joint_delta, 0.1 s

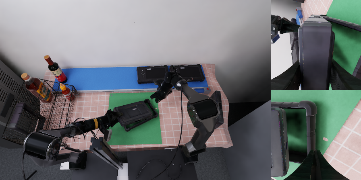R joints 13 101 -67 18 62 -20, 297 -156 98, -10 26 -96, 40 -87 -28, 0. L joints -19 79 -11 61 -54 52, 193 68 129, 38 -84 -38, -32 27 -91, 35. Camera -140 -20 965, 51 -1 -86, -5 -100 -2

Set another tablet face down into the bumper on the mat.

L510530501491478535465
